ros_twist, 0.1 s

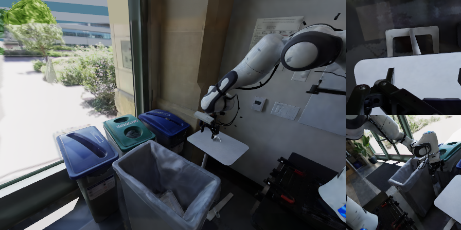R 617 -42 166, -2 2 -100, 100 -8 -2, 89. Camera 198 686 698, 65 -61 -44, -66 -75 6

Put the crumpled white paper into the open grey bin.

twist: {linear: {x: 0.023, y: -0.133, z: -0.038}, angular: {x: -0.01, y: -0.01, z: 0.18}}
gripper: {position: 0.089}
